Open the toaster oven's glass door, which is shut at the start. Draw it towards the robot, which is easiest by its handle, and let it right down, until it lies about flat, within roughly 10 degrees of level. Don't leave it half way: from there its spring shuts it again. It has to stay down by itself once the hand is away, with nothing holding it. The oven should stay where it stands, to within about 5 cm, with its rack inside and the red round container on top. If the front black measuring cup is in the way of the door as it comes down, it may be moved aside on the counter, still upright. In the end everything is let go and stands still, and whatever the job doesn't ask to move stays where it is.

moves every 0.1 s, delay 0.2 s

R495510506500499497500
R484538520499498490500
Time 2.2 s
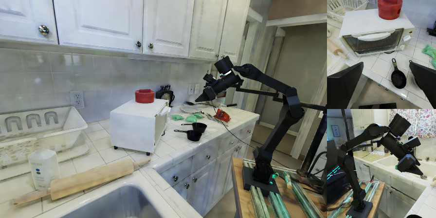C518 R548542435429564529539502592087

R476572537497496482500
R477598547494494477500
R488605547492493477500
R499593537492494482500
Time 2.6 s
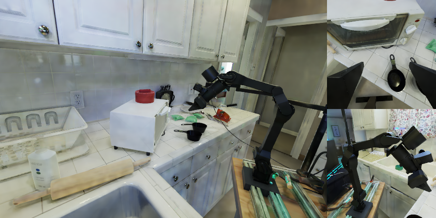C518 R541567447443579522535498594086

R503561523494496489500
R502526509497498496500
R500504502
hold
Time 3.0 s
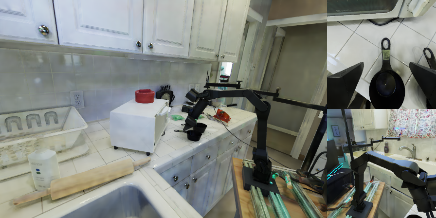C518 R541594458458590512529501596086

R500498500
R500498500
R498503500500500500460
R497508501500500500460
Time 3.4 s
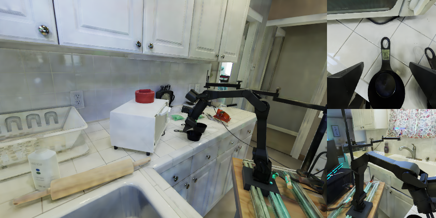C518 R541594458457590512529501596086

R498510501500500500474
R498510501
R498509501500500500511
R498508501
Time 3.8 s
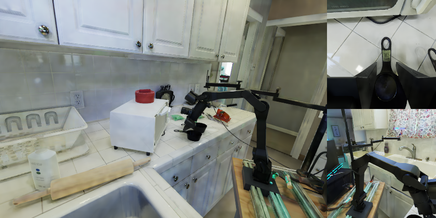C518 R540597458457589512528501596049

R498506501
R498506501
R498506501
R498506501
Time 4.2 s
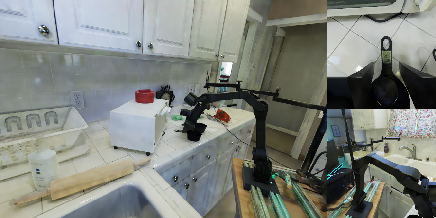C518 R539600458457589512528501596046

R499505500
R499505501
R498504501
R499503501
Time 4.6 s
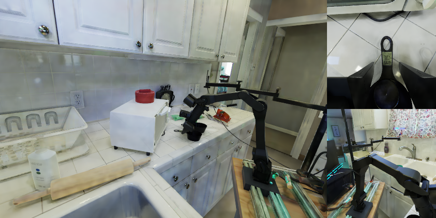C518 R539602458457589511528501596046

R499503501
R499504501
R499504500
R498504500
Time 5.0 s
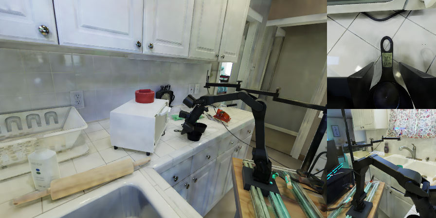C518 R538603459457589512528501596046

R498504501
R499505501
R499504501
R499503500
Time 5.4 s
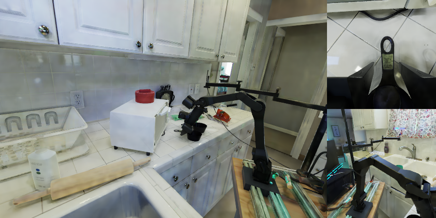C518 R537604459457589511528501596046

hold
hold
hold
hold
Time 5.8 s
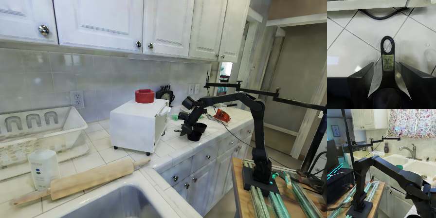C518 R537605459457589511528501596046

R500500500500500500495
R500500500500500500495
R500500500500500500490
R500500500500500500490
R500500500500500500495
R500500500500500500490
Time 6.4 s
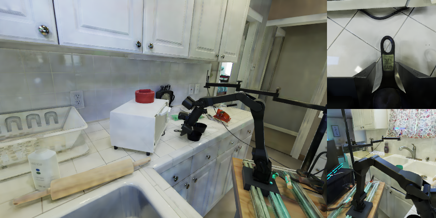C518 R537605459457589512528501596025

R500500500500500500490
R500500500500500500490
R500500500500500500490
R500500500500500500495
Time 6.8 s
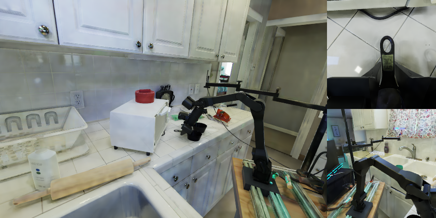C518 R537605459457589512528501596021

R500500500500500500491
R500500500500500500495
R500500500500500500495
R501482502500500500495
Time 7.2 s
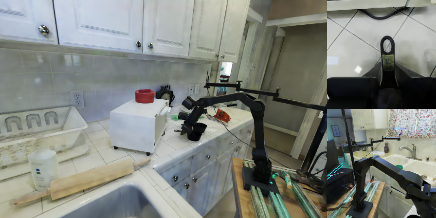C518 R537605459457589512528501596019

R503464503500500500505
R508455508
R513458511
R509476509
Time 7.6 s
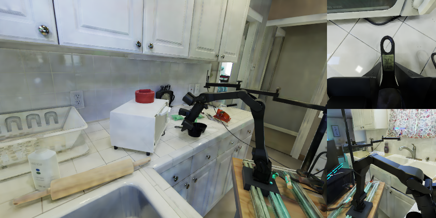C518 R538594460457590512529501596020

R503492503
R499501499
hold
hold
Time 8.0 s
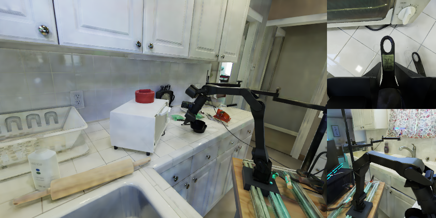C518 R541588462457590512529501596020

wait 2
R504500506
R514500523500503499500
R529500544500506499500
R545500560500509499500
R559500567500511500500
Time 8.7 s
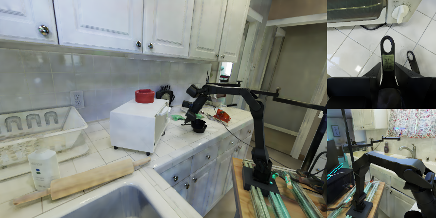C518 R546588471458590513533501595020

R568500565499512500500
R572500559500511500500
R569500548500510500500
R557500534500508501500
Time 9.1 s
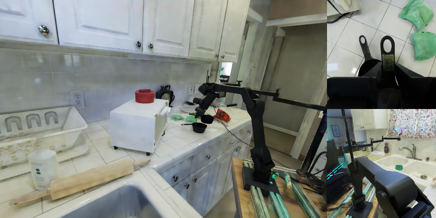C518 R572588497460590519547502588020

R536500519500505501500
R514499508
R502500502
hold
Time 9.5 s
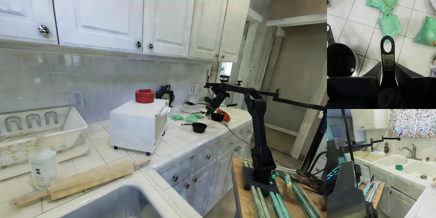C518 R588588506461589523554502584020

hold
hold
R500506500
R500512500
R500512499
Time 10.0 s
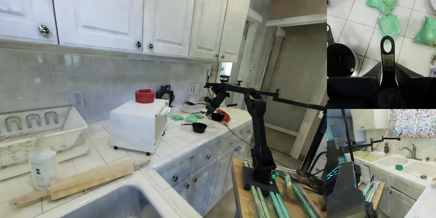C518 R588589506461589522554503584020

R500510499
R500510499
R500511500
R500510500
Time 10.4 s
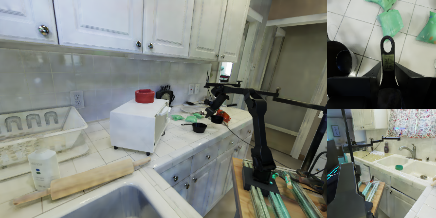C518 R588594506461589522554503584020

R500508500
R500508500
R500508500
R500507499
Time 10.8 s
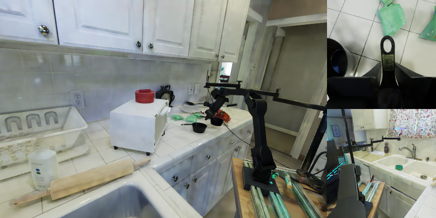C518 R588598506461589522554503584020

R500506500
R500506500
R500505500
R500505499
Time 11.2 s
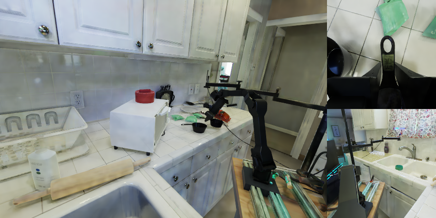C518 R588600506461589522554503584020

R500504499
R500503500
R500503500
R500504500
